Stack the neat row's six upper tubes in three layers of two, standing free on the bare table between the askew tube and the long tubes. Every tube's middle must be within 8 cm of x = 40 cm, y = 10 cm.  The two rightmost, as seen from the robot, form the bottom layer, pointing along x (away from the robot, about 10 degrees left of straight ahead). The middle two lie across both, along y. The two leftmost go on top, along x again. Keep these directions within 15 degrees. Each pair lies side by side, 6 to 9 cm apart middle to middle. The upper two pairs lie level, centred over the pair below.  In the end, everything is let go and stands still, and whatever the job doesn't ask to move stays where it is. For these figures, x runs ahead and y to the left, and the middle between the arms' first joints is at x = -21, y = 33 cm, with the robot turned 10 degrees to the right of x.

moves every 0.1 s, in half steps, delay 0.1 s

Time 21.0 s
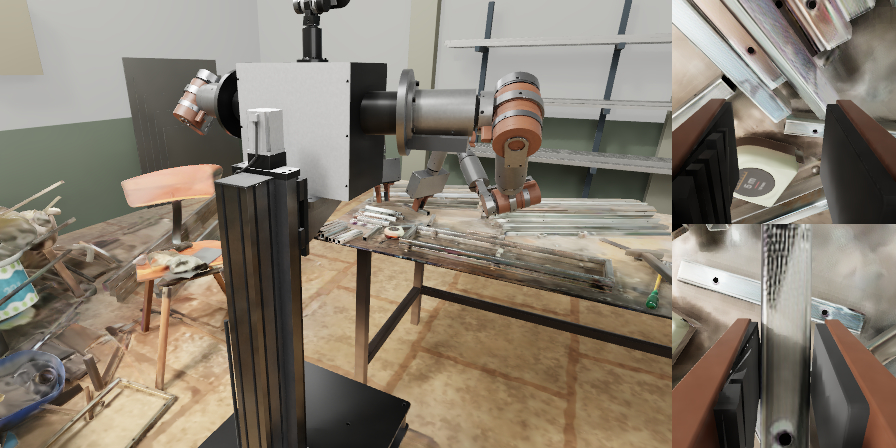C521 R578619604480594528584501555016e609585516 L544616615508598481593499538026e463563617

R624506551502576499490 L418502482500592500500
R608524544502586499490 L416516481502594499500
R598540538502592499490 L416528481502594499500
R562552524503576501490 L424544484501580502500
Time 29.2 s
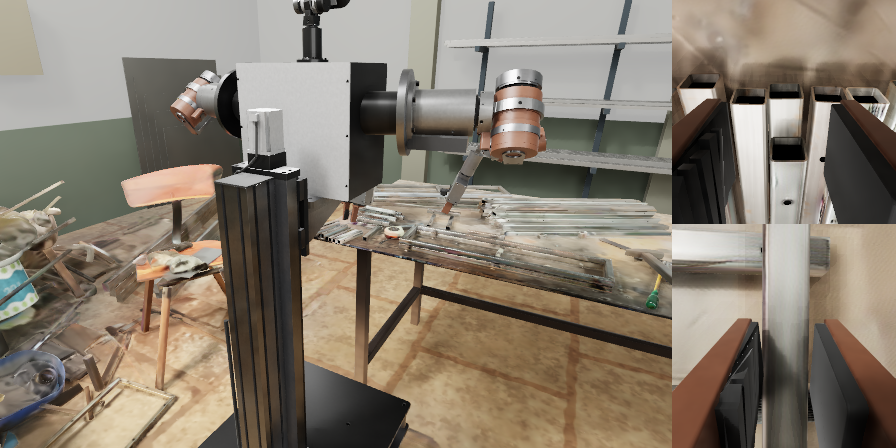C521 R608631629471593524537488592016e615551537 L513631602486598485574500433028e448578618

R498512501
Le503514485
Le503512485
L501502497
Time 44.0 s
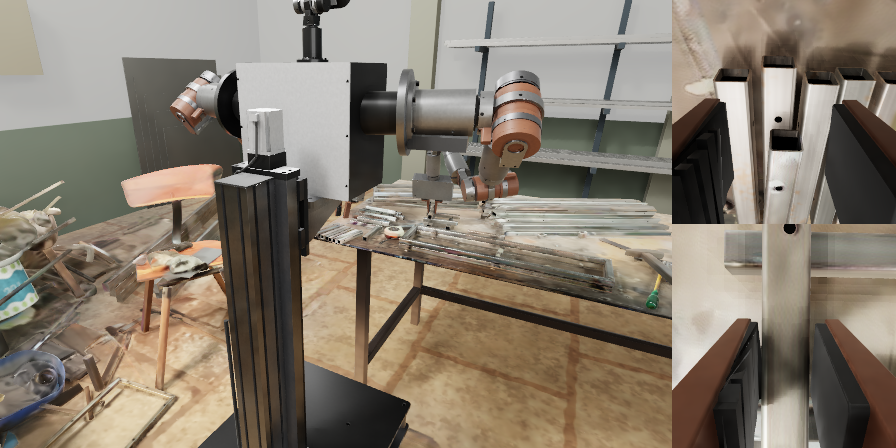C521 R594628624514593534593499464016e596579525 L506628607486598484576501435029e442578623

L497510499
Le502510487
Le503510489
hold
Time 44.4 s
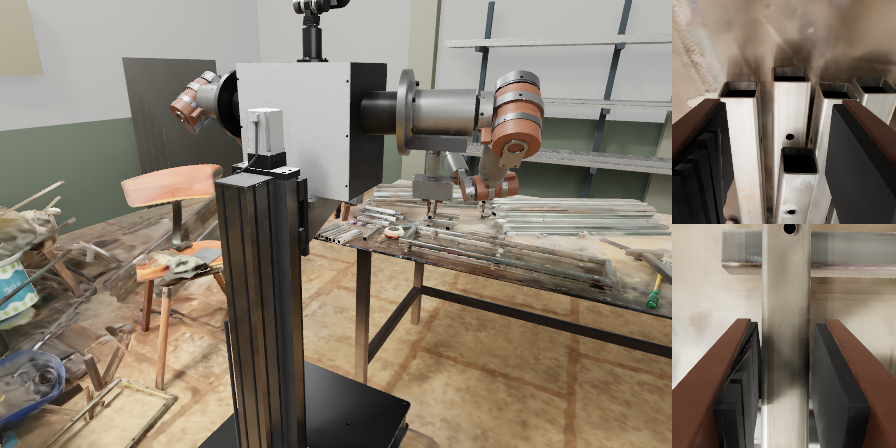C521 R594629624514593534593499464016e596579525 L506631607486598485575501434029e441579622

hold
hold
R500500500500500500516 L501504497
R500500500500500500516 L503508494
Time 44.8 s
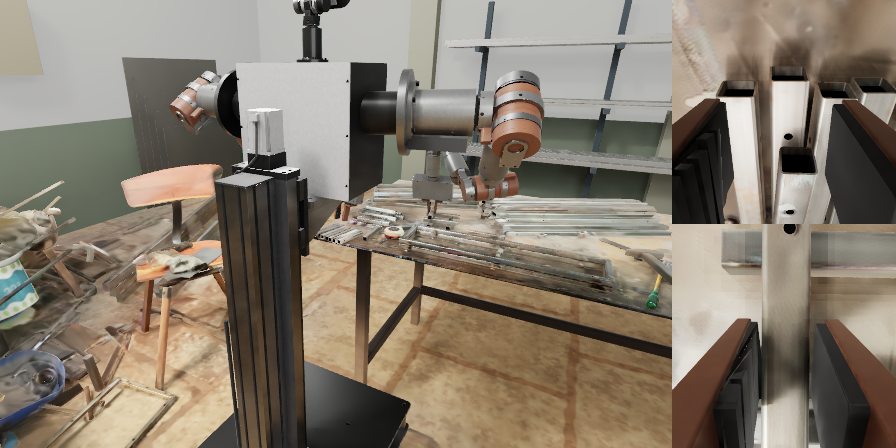C521 R594629624514593534593499464019e596579525 L506631607486598485575501434029e441580621

R500500500500500500508 L504508491
R499498498 L503508489
R498478497 L493504483e499522478
R499462494 L484502479e493528476
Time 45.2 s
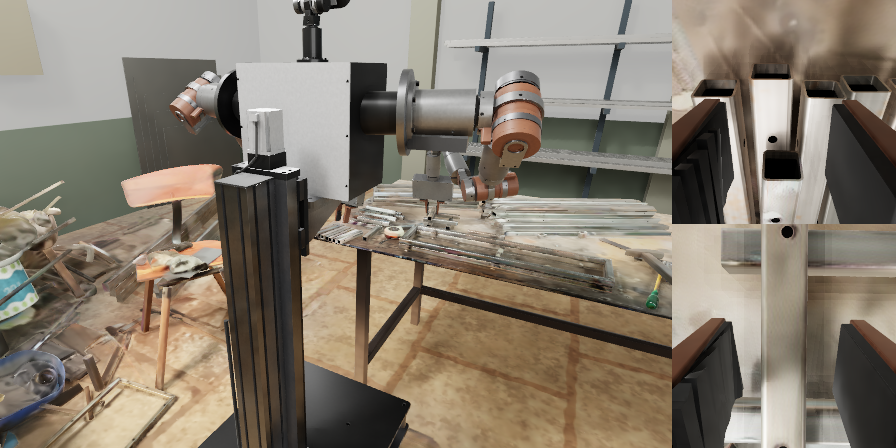C521 R594628624514593533593499464031e596578525 L506633605486598485575501433029e442581620

R498446492 L482502476
R496436493 L479502475
R497446495 L484500479
R498460497 L488500486
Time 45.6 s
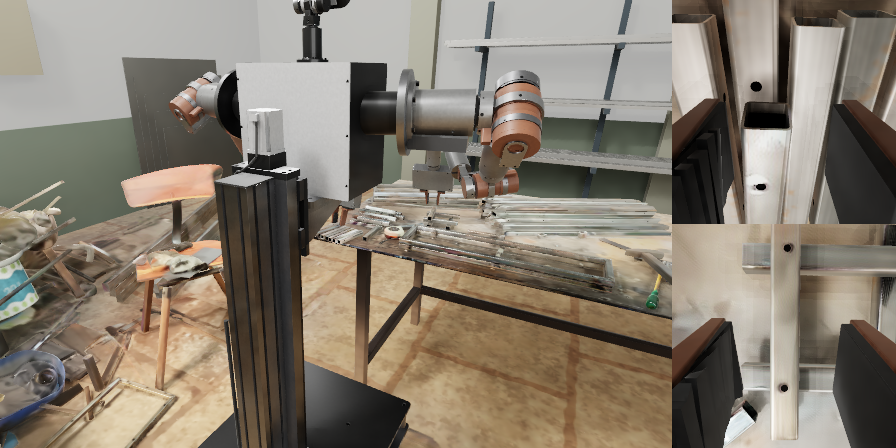C521 R593618622514593533593499464031e597577526 L503633600487598484575500433029e440586616

R499480498 L494500494500502500471e498514485
R500494500 L499502498500502500471e503512485
L501502497500500500485
L500500500500500500485
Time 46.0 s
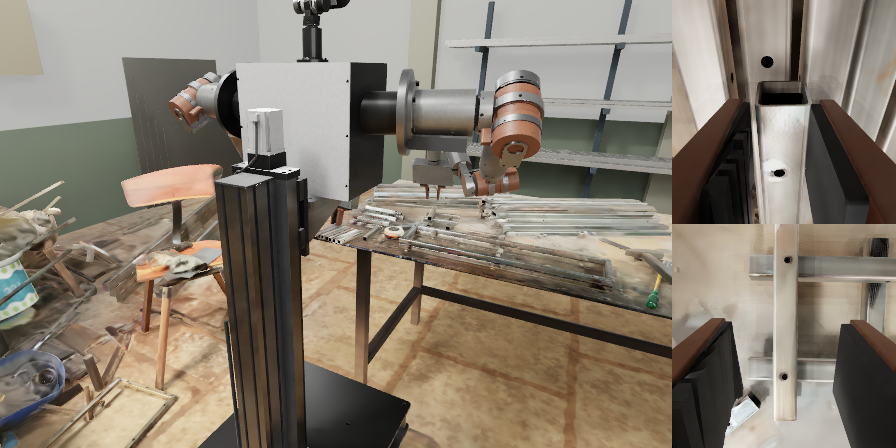C521 R593614622514593534593499464031e597576527 L501633599486598485574501433016e439587614

L500500500500500500485
hold
R500494500500484500500 L501484502
R498490501498466501500 L502468503
R501482502498442501500 L512450505500494500490
R501476502500420500500 L523436508499488498490
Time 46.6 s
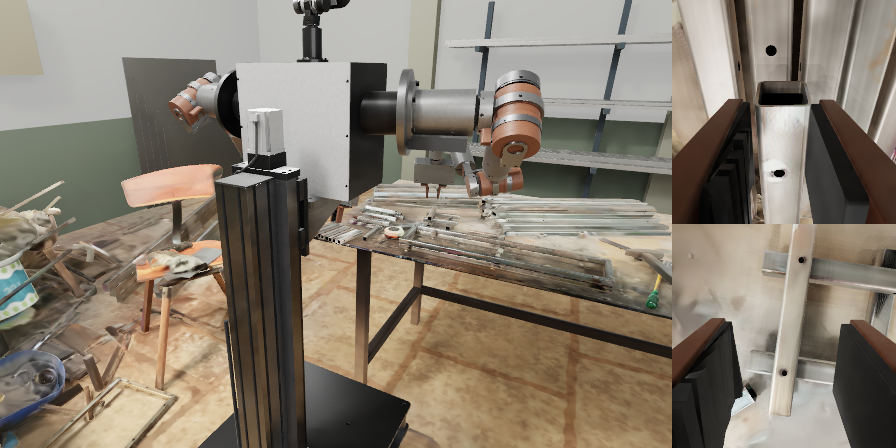C521 R592612621506594535599500483031e601575527 L501629599485598485575501434016e441586614

R492476491500414500500 L555444515499464498490
R482478480498414501500 L581456521500440500490
R458486466500432500500 L605476523500424500490
R439492454500450500500 L622492525499412498490e563462480
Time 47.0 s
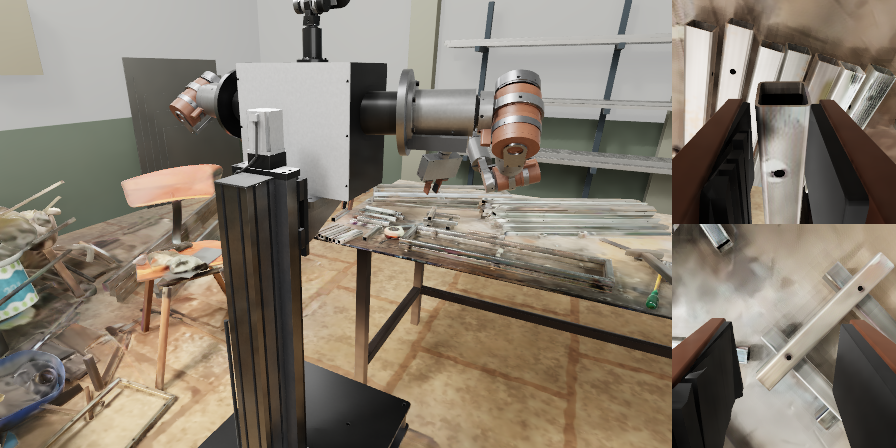C521 R589608619484594531590500544031e610573526 L514619603491598481593501463016e451580613

R423500442500472500500 L625496525499408498490e563456480
R418502441500492500500 L624496528500406500490
R419504443 L612496523500416500490
R424502447 L599496520500430500490
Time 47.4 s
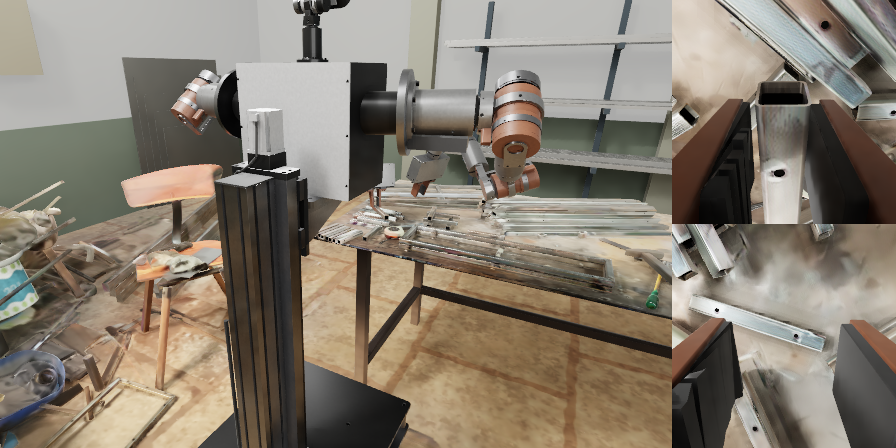C521 R573607607479594528581500559031e609577523 L540619609506598480595500531016e464572608

R442502459 L565496513500454500490e531456501
R461500472 L535494505500476500490e512468514
R483500487 L513498506503490501490
R495500496 L504500502
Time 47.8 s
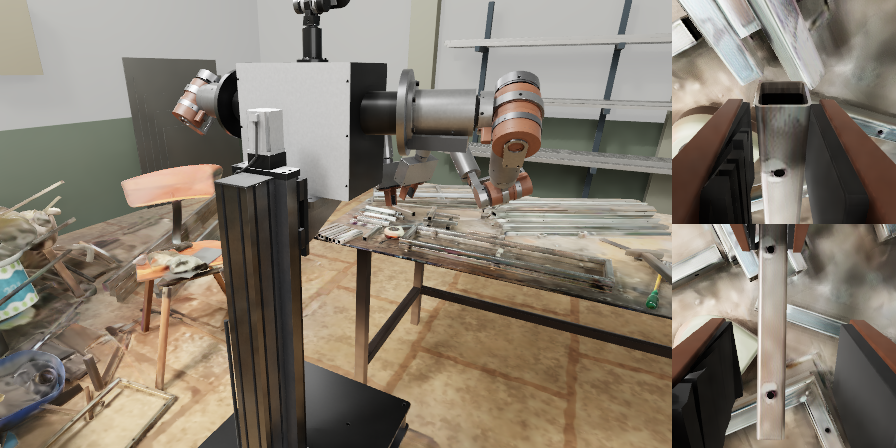C521 R563607600479594528580500559031e604582521 L553618611512598483581500559016e470565607

hold
hold
R497516502
R495530503
R495544503
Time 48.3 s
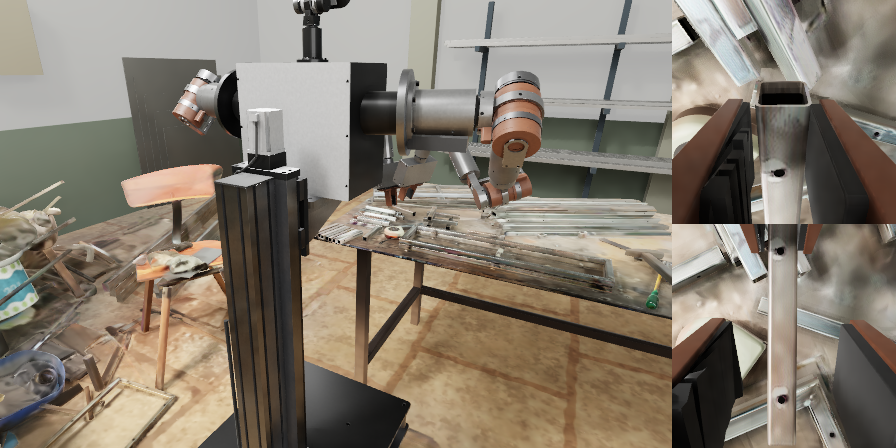C521 R562608600479594528580500559031e604582520 L553618611512598483581500559016e470564607

R493554504
R496544500
R497528499
R498512501499498498468
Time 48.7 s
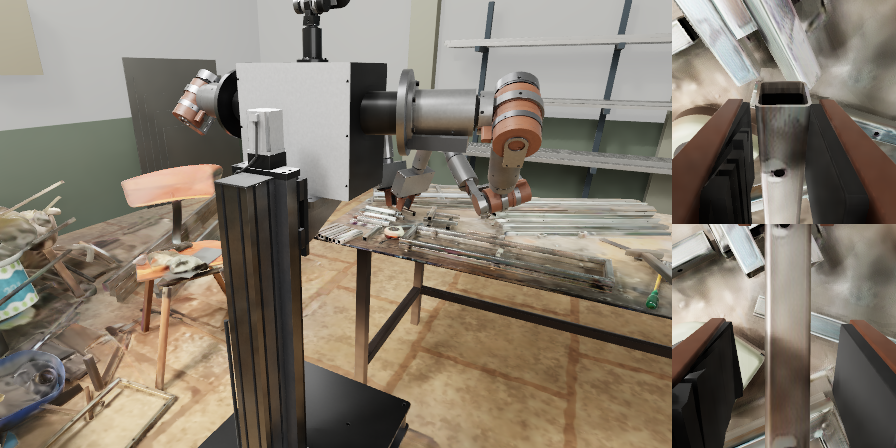C521 R561618600479594528581500559031e603585517 L553618611512598483581500559016e470564607

R497504499499498498468
R498500501500500500485
R500500500500500500485
R500500500500500500485
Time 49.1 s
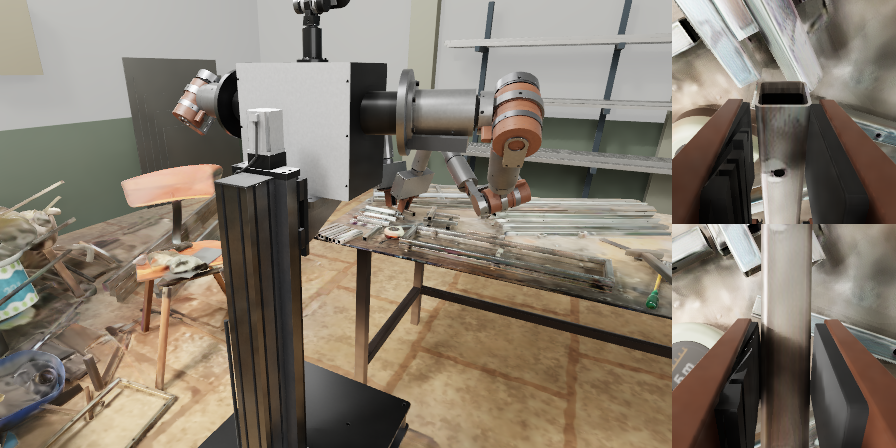C521 R561619600480594528580500559016e603586517 L553619611512598483581501559016e470564607

hold
L500500500500500500514
L500500500500500500512
R508500498 L493498508500500500505
R515500494 L487496517e481490536
R546500504 L476488534e472488548
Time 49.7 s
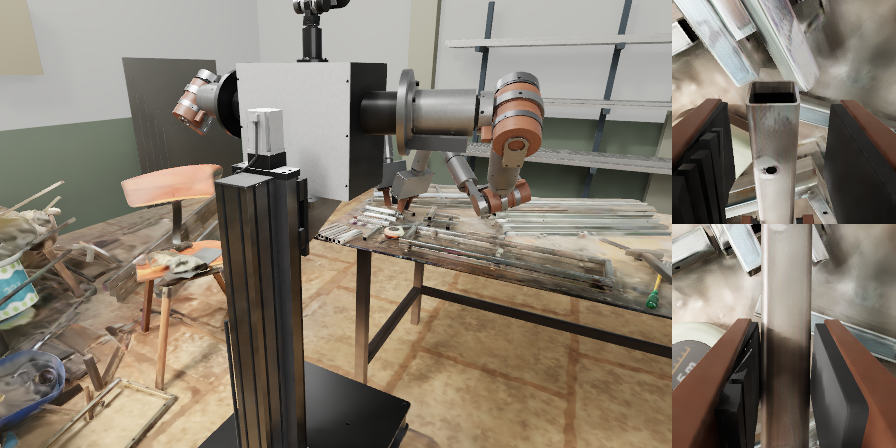C521 R561619600479594527580500560016e603586517 L553618612512598483581500559028e470564607

R576500512 L464482553
R602502529500512500490 L467480547
R614500543500522500490 L470480540
R622500548502552499490 L483486526
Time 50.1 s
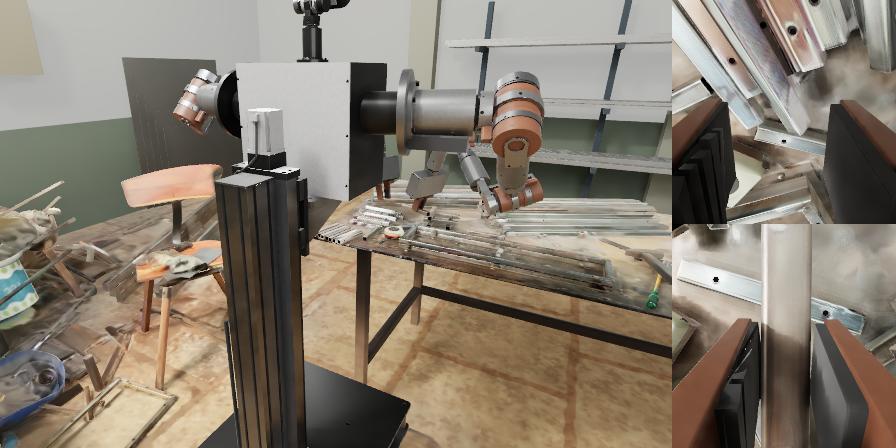C521 R578619604481594528583500556016e610584516 L546615621512598484581500559028e464563616

R624502551503578501490 L494494513e489488520
R609514546503588501490 Le492488518
R598522538501592502490 L498500504
R563526526501576502490
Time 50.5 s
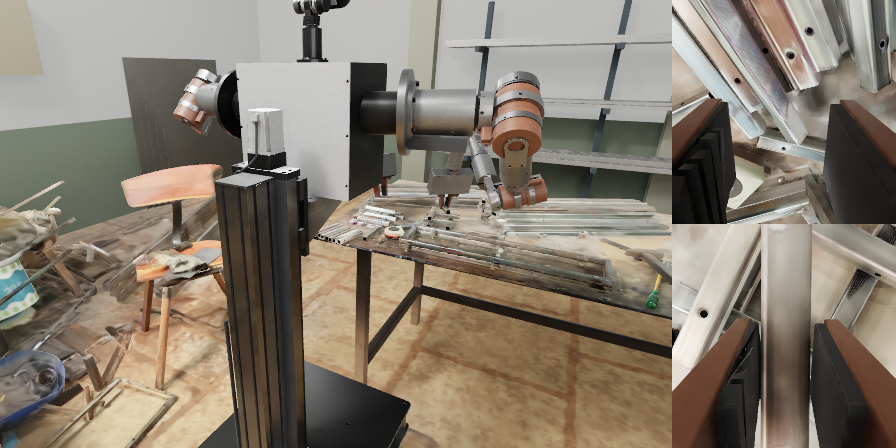C521 R601620614498593536600499508016e612583517 L544613623512598483581500559028e462561619

R538528518502562499490
R514528508500534500490
R501526502500508500490
R500518500 Le494490513
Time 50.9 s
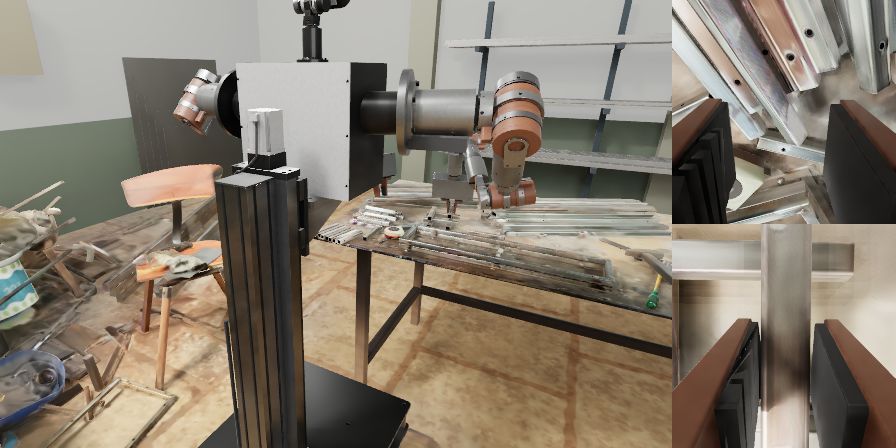C521 R611627618513593534593500464016e606583520 L544613623512598484581500559028e462561620

R499514498 Le493488516
R500506500
hold
hold
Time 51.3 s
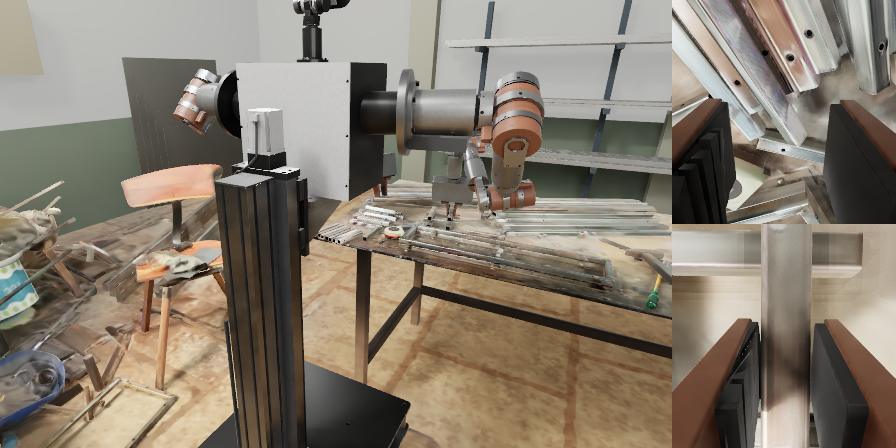C521 R611629618513593534593500464016e605584519 L544613624512598484581500559028e461560621

hold
R500500500500500500535
R500500500500500500535
R500494500500500500522
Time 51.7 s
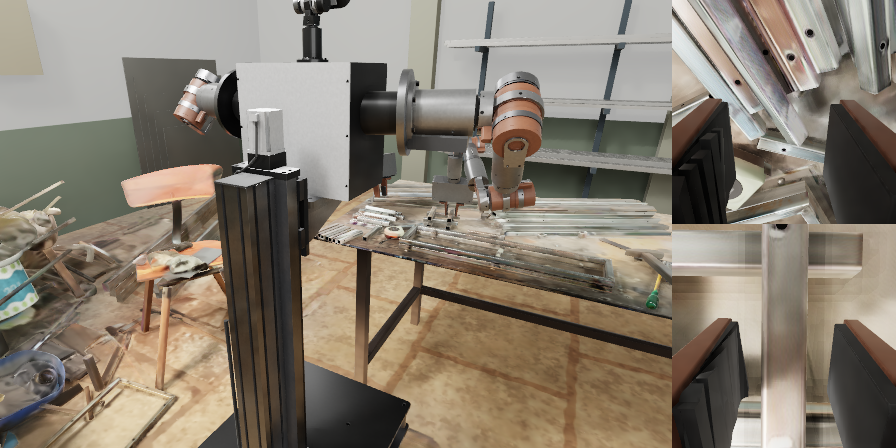C521 R611629618513593534593500464039e605584519 L544613623512598483581500559028e461560621

R499492498
R500470496
R500448496
R493426500
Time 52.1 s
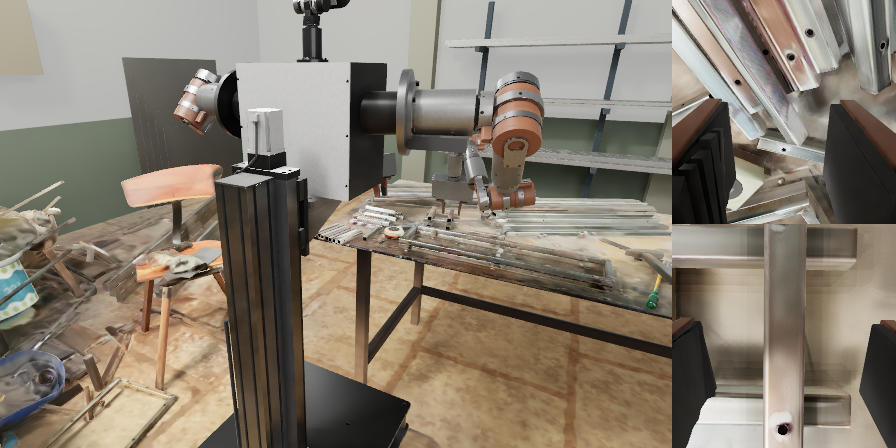C521 R610627617513593533593500464050e606583519 L544613623512598483581500559028e461560621

R485414502
R476414507498498501500
R469418511498496501500
R470438512
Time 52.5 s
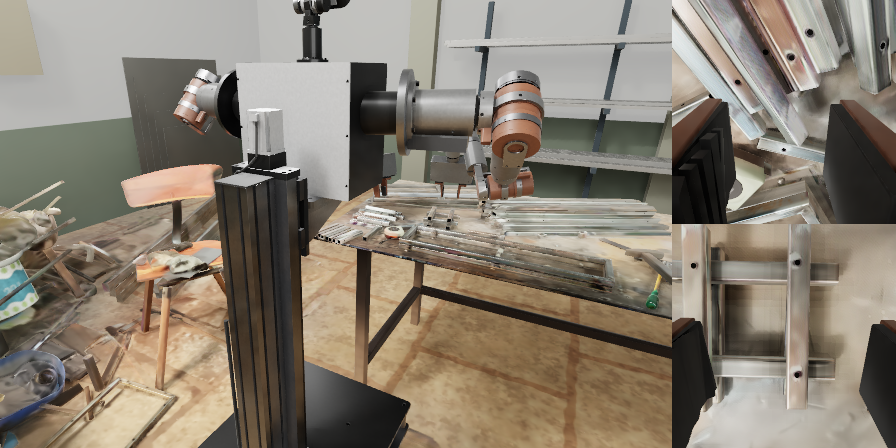C521 R607609617512594532593500465050e605577525 L544613623512598483581500559028e461560621

R474456510500496500500
R483478507
R491492505
R497500502
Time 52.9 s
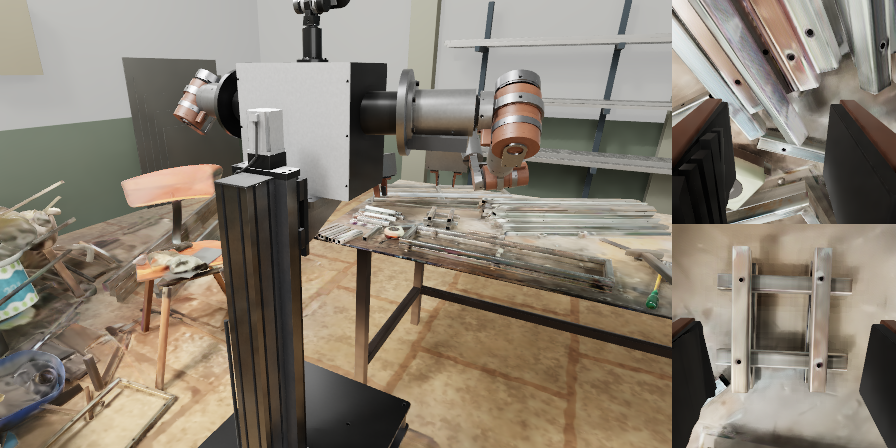C521 R603600619512594533594500466050e604572529 L544613623512598483581500559028e461560621

hold
hold
hold
hold
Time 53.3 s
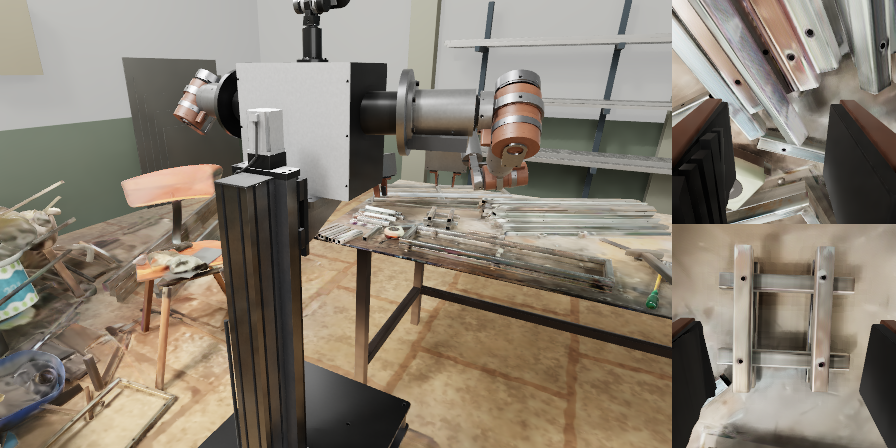C521 R602601619511594533594500466050e603572529 L544613623512598483581500559028e461560621

hold
hold
hold
hold
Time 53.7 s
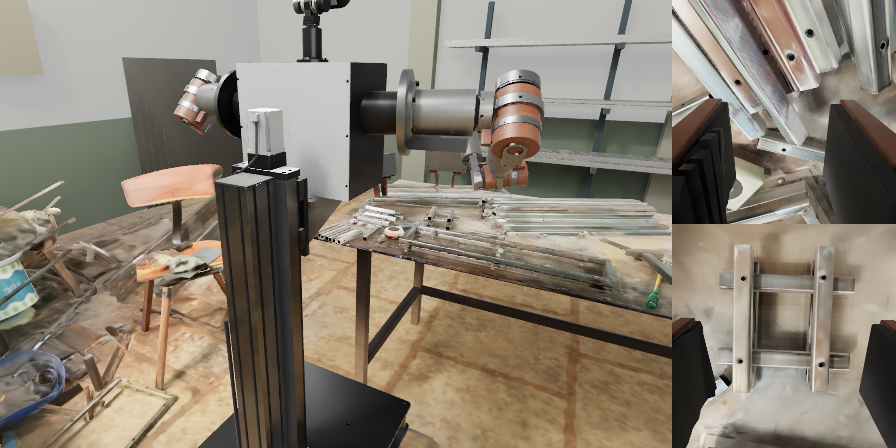C521 R602601619511594533594500466050e603572529 L544613623512598483581500559028e461560621

hold
hold
hold
hold
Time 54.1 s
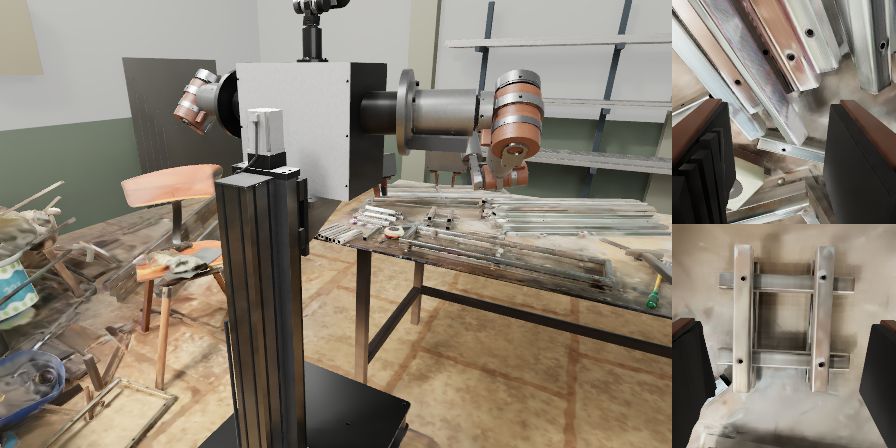C521 R602601619511594533594500466050e603572529 L544613623512598483581500559028e461560621

done
